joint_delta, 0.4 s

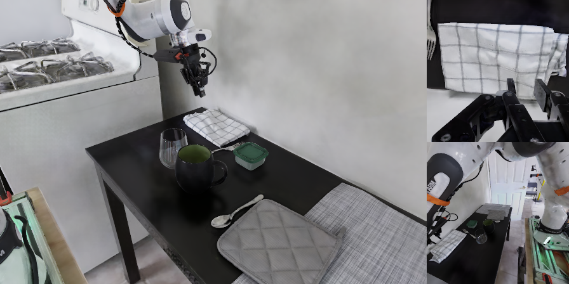R joints 30 40 -2 -87 -18 129 40, 663 294 132, 17 -19 -97, 4 98 -18, 30. Camera 103 -429 507, 56 64 -54, 76 -65 2

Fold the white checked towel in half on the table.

R554639473666464441539501
